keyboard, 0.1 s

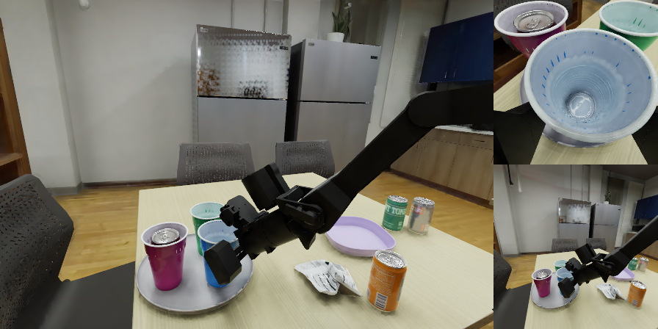R -38 312 437, -64 64 42, 55 0 84, 73. Camera 393, 1 26 96, 100 -3 0

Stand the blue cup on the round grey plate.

> f1 x2
